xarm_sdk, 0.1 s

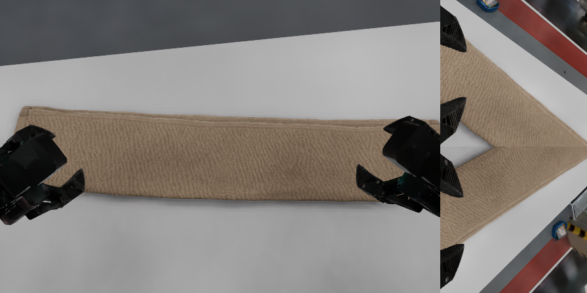R 489 -297 135, 72 23 -66, 61 -66 44, 65. L 551 177 107, 68 -34 -65, -71 -53 -46, 65. Camera 135 -18 841, 48 -6 -88, -12 -99 0
right.set_servo_cartesian([488.6, -296.9, 134.6, 146.5, -37.7, 65.1])
right.set_gripper_position(582)
left.set_servo_cartesian([550.6, 176.9, 107.2, -144.6, -36.6, -76.4])
left.set_gripper_position(583)

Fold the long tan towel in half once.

right.set_servo_cartesian([501.1, -312.1, 123.0, 149.2, -29.3, 68.1])
right.set_gripper_position(504)
left.set_servo_cartesian([566.5, 167.9, 106.3, -146.8, -28.1, -80.7])
left.set_gripper_position(511)
